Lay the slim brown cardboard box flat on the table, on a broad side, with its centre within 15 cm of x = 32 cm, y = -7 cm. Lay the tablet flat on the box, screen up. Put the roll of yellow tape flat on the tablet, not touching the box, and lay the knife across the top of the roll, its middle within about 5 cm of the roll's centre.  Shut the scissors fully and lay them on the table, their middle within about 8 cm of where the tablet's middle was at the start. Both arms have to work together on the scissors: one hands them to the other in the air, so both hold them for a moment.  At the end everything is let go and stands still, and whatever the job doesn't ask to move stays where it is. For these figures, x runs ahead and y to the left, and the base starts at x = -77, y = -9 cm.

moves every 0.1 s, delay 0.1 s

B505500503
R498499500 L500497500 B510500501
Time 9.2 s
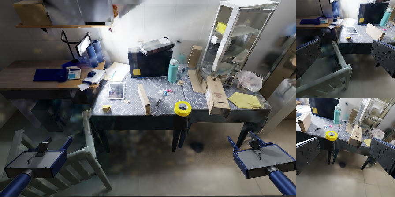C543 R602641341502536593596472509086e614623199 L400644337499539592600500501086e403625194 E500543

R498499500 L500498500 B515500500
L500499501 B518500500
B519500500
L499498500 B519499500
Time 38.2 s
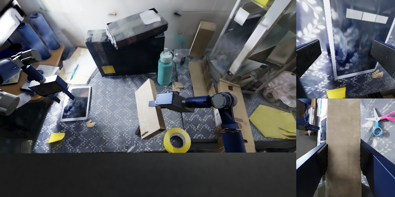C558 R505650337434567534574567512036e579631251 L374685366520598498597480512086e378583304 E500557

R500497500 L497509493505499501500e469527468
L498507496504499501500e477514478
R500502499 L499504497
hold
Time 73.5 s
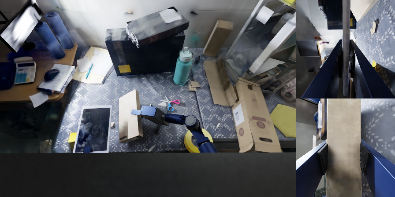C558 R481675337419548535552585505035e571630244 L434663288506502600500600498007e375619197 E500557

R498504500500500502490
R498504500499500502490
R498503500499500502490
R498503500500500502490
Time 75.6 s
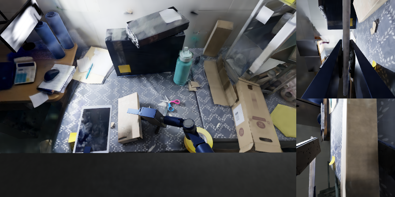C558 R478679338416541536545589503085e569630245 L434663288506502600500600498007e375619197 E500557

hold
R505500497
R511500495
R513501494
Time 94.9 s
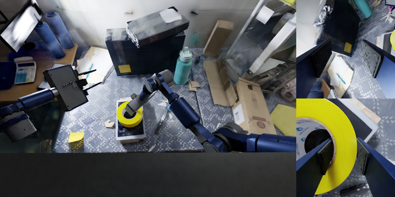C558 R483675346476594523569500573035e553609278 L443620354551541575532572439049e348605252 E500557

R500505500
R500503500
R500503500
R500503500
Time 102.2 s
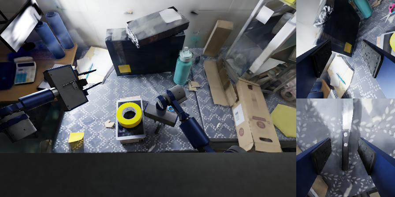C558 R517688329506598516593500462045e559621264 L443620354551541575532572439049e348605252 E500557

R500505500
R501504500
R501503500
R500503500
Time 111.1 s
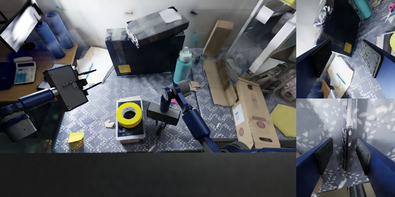C558 R518691326500600500595500468039e559619269 L443620354551541575532572439049e348605252 E500557

R501505500
R501505499
R500505499
R500503500
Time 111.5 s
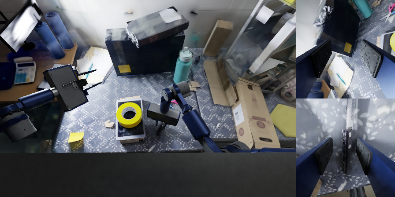C558 R518693326500600500595500468039e559619269 L443620354551541575532572439049e348605252 E500557

R500502500
R500502500
R500503500
R500503500
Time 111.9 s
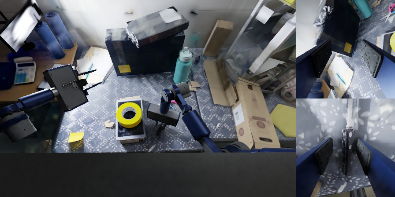C558 R518694326500600500595500468039e559619269 L443620354551541575532572439049e348605252 E500557

R500502500
R500503500
R500503500
R500503500
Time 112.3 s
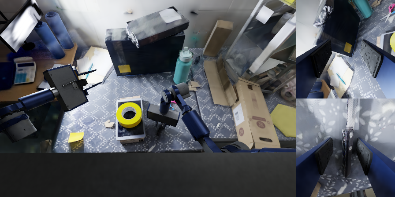C558 R518695326500600500595500468039e559619269 L443620354551541575532572439049e348605252 E500557

R500503499
R500500500
R500500500
R500500499
R501499500
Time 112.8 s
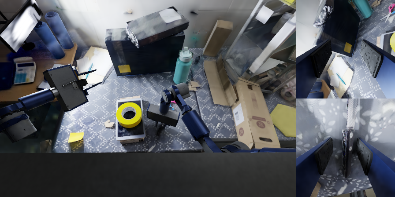C558 R518695326500600500595500468039e559619269 L443620354551541575532572439049e348605252 E500557

hold
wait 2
R500501500500500500492
R500501500500500500492
R500500500500500500484
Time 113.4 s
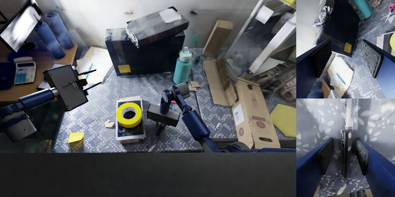C558 R518695326501600500595499468034e560619268 L443620354551541575532572439049e348605252 E500557

R499500500500500501484
R499500500500500501484
R500500500500500500487
R500500500500500500489
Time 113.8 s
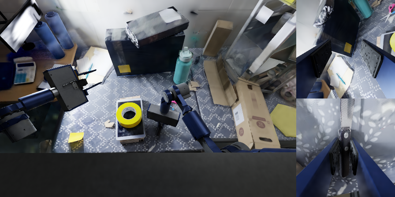C558 R518695326500600500595500467017e560619268 L443620354551541575532572439049e348605252 E500557

R500501500500500500493
R500499500500500500493
R500496500500500500493
R500495500
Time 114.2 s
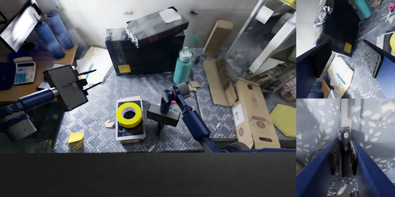C558 R518695326500600500595500467017e560619268 L443620354551541575532572439049e348605252 E500557

R500495500
R500495500
R500496500
R500498500
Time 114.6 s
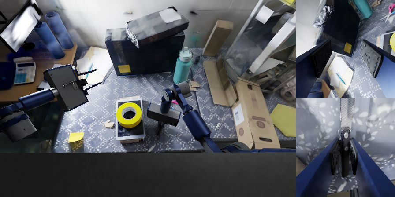C558 R518693326500600500594500467017e560619268 L443620354551541575532572439049e348605252 E500557

hold
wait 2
R500479500
R500458500
R500452500
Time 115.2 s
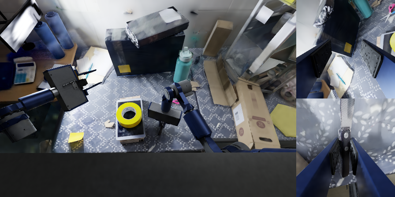C558 R519687325500600499594499467017e559619269 L443620354551541575532572439049e348605252 E500557

R499452500
R489463502501493500490
R480476504501485500490
R477480503501483501490
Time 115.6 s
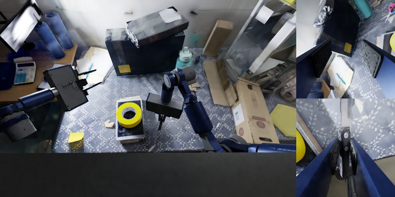C558 R516670326500600500597500474017e556615273 L443620354551541575532572439049e348605252 E500557

R477479504501483501490
R486488502501490500490
R496496501
hold
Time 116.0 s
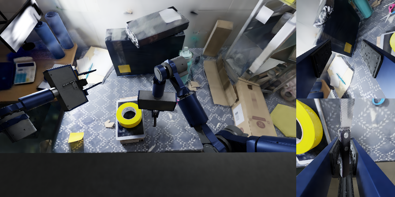C558 R508662328499600502600501493017e553610277 L443620354551541575532572439049e348605252 E500557

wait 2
R499501500500494500490
R497501501501488500490
R494501501501487501490
R492502501501487501490
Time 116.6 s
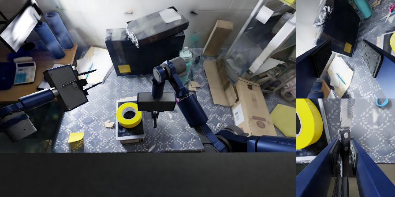C558 R507663327499600501600501504017e554610277 L443620354551541575532572439049e348605252 E500557

R489503502501487500490
R487502502501487500490
R492501502500492500490
R491501502500493500490
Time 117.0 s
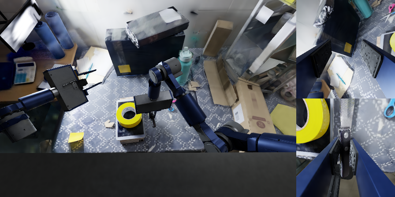C558 R504664327498600502597501523017e554609279 L443620354551541575532572439049e348605252 E500557

R487502502501490501490
R489502502501491501490
R489502501501492500490
R487502502501491500490
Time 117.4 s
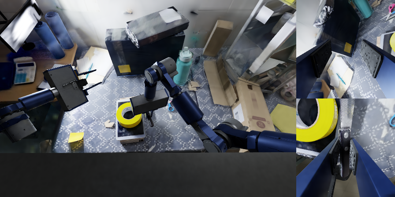C558 R499665328498600503594501535017e552606280 L443620354551541575532572439049e348605252 E500557

R487502502500491500490
R488502502500491500490
R488501502501491501490
R488501501501492501490
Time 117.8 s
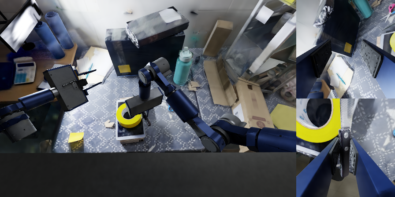C558 R494666329497600503588501547017e550603282 L443620354551541575532572439049e348605252 E500557

R493501501500495500490
R493501501500495500490
R492502501500494500490
R492501501501494500490
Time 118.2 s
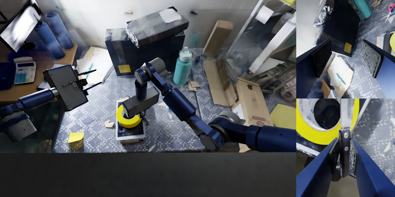C558 R491667329496600503583501556017e548601283 L443620354551541575532572439049e348605252 E500557

R493501501501494500490
R494501501500496500490
R494501501500496500490
R495501501500495501490
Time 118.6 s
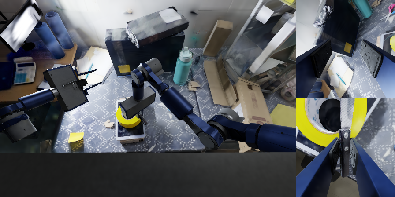C558 R488667330496600504578500562017e547598284 L443620354551541575532572439049e348605252 E500557

R495500501500495501490
R495500501501496500490
R495501501501496500490
R495501500500495500490
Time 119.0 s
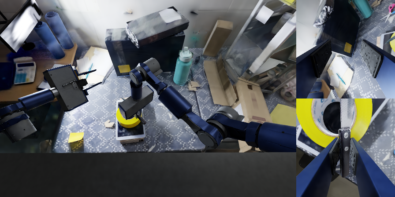C558 R486667330495600504574501567017e546597284 L443620354551541575532572439049e348605252 E500557

R498500500
R497500501500497500490
R496501501500495500490
R495501501501494500490
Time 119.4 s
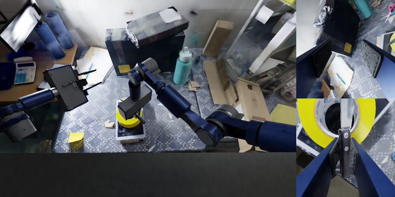C558 R484668330495600504570501572017e545595285 L443620354551541575532572439049e348605252 E500557

R495501501501493500490
R497500500500495501490
R497500500500493501490
R497501500501488500490
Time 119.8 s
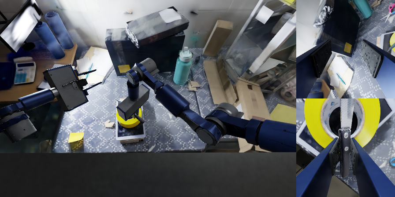C558 R482668330494600504562501578017e544594285 L443620354551541575532572439049e348605252 E500557

R498500501501493500490
hold
hold
hold
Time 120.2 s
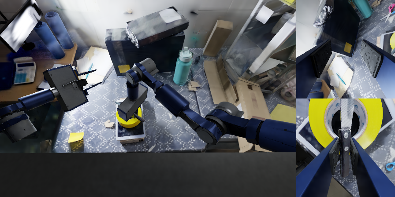C558 R481668330493600504555500583017e544594286 L443620354551541575532572439049e348605252 E500557

R500503500
R500504500
R500505500
R500505500
R500505500
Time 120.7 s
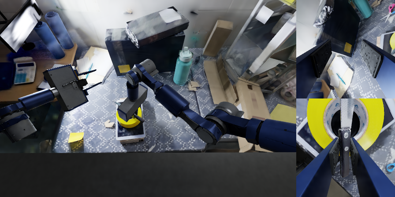C558 R481669331493600504555500583017e544594286 L443620354551541575532572439049e348605252 E500557

R500503500
R500502500
R500503500
R500503500
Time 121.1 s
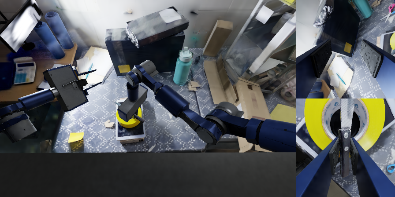C558 R481670331493600505555500583017e544594286 L443620354551541575532572439049e348605252 E500557

R500503500
R500503500
R500503500
R500503500
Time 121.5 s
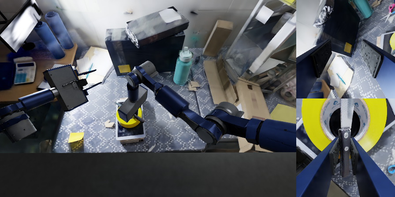C558 R481671331493600505555500583017e544594286 L443620354551541575532572439049e348605252 E500557

R500504500
R501504500
R500500500
R500500500
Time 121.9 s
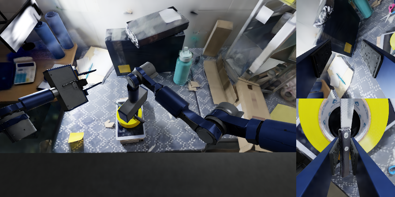C558 R481672331494600505555500583017e544594285 L443620354551541575532572439049e348605252 E500557

hold
hold
R500500500500500500540
R500500500500500500540
R500501500500500500524
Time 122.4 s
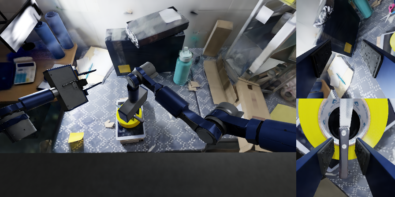C558 R481672331494600505555499583045e544594285 L443620354551541575532572439049e348605252 E500557

hold
hold
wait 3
R500492500
R500485500
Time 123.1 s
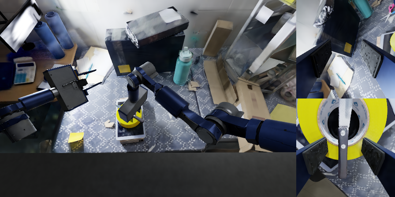C558 R481672331493600505555499583058e545594285 L443620354551541575532572439049e348605252 E500557

R510480493
R521478486
R526480483
R525479483
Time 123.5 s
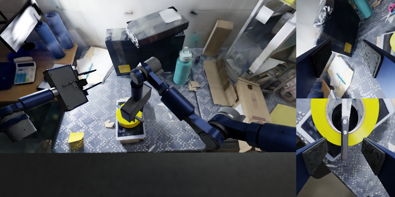C558 R486663327493600505555500583058e549600284 L443620354551541575532572439049e348605252 E500557

R523476499500500501500
R521473516501501502500
R513484513
R504496504
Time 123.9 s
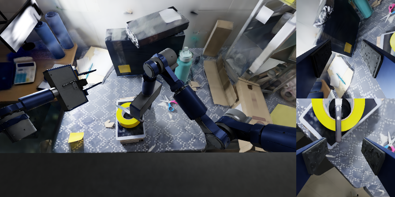C558 R495653328491599506557500583058e555604285 L443620354551541575532572439049e348605252 E500557

hold
hold
R505507508e504501502
R520526531500500502500e516505507
R541545556500501504500e530508512
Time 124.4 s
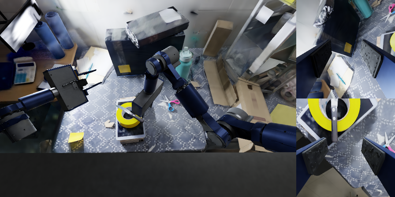C558 R497655332490599506556501583058e558604287 L443620354551541575532572439049e348605252 E500557

R561555570502503504500e539508514
R572552570504505504500e541507513
R572542561505506504500e537504511
R550525539504504502500e525502507
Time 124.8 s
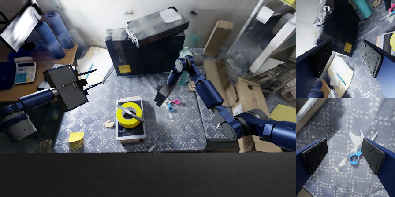C558 R523677359484598510559501581059e571607292 L443620354551541575532572439049e348605252 E500557

R522510515e510500503
R504501503
hold
hold
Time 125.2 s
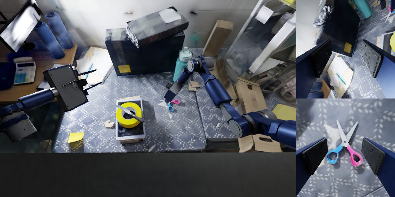C558 R532682366484598512561500579059e577608293 L443620354551541575532572439049e348605252 E500557

hold
R500502500500501500519
R500504500500501500519
R499505500500500500505
R499505501
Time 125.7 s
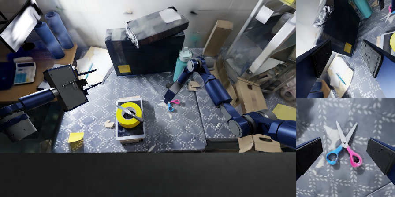C558 R532682367484598513561500579077e577608293 L443620354551541575532572439049e348605252 E500557

R500505501
R500505500500501500500
R500504500
R499505500
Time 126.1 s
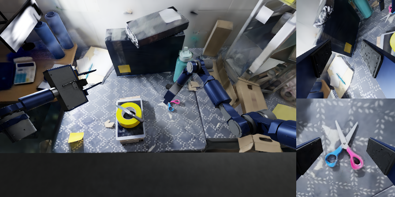C558 R531684367484598513561500579077e577607293 L443620354551541575532572439049e348605252 E500557

R499505501
R500505501500501500500
R500505500
R499504500
